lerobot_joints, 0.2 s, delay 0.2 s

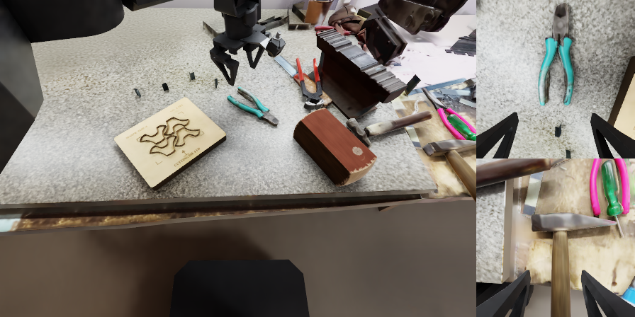R joints -49 93 75 -100 -89 -1 43, 438 -516 70, 35 5 -94, 10 -99 -2, 56. L joints 89 0 -99 42 9 -83 4, 654 7 92, -7 -9 -99, -75 66 -1, 80. Torso joints 20. Base. Camera 215 29 431, 50 -2 -86, -1 -100 2
{"right_j1.pos": -48.9, "right_j2.pos": 93.4, "right_j3.pos": 75.1, "right_j4.pos": -100.1, "right_j5.pos": -89.3, "right_j6.pos": -1.1, "right_j7.pos": 43.2, "right_grip.pos": 56, "left_j1.pos": 89.1, "left_j2.pos": 0.4, "left_j3.pos": -99.0, "left_j4.pos": 41.5, "left_j5.pos": 8.9, "left_j6.pos": -82.8, "left_j7.pos": 4.0, "left_grip.pos": 80, "t1.pos": 20.0, "forward.pos": 0.0, "left.pos": 0.0, "turn_left.pos": 0.0}

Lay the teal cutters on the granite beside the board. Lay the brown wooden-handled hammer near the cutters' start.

{"right_j1.pos": -48.4, "right_j2.pos": 93.4, "right_j3.pos": 75.1, "right_j4.pos": -99.7, "right_j5.pos": -88.9, "right_j6.pos": -1.1, "right_j7.pos": 43.2, "right_grip.pos": 55, "left_j1.pos": 89.3, "left_j2.pos": 0.7, "left_j3.pos": -99.4, "left_j4.pos": 41.5, "left_j5.pos": 8.6, "left_j6.pos": -82.8, "left_j7.pos": 4.5, "left_grip.pos": 79, "t1.pos": 20.0, "forward.pos": 0.0, "left.pos": 0.0, "turn_left.pos": 0.0}
